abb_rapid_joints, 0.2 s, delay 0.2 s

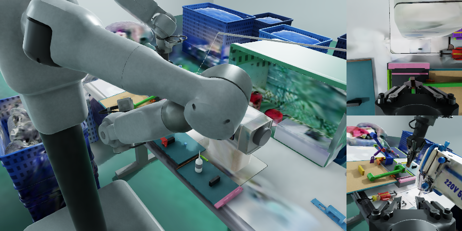R joints 5 26 -112 131 30 6 52, 307 -53 149, 69 60 -41, 72 -62 31, 31. L joints -41 -68 105 -80 -49 35 44, 509 143 111, -1 -1 -100, -100 1 1, 9. Camera -124 -763 711, 50 65 -58, 80 -61 0
T_ROB_R: MoveAbsJ [4.5,26.2,-112.0,131.5,29.7,6.2,52.4], vmax, fine, tool0;
T_ROB_R: g_MoveTo 30.5;
T_ROB_L: MoveAbsJ [-40.8,-67.5,104.7,-79.8,-49.4,35.2,44.4], vmax, fine, tool0;
T_ROB_L: g_MoveTo 8.6;

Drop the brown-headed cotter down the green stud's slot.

T_ROB_R: MoveAbsJ [4.1,26.6,-111.7,131.3,29.7,6.1,52.7], vmax, fine, tool0;
T_ROB_R: g_MoveTo 30.9;
T_ROB_L: MoveAbsJ [-41.0,-67.4,105.1,-79.7,-49.1,35.1,44.3], vmax, fine, tool0;
T_ROB_L: g_MoveTo 5.9;
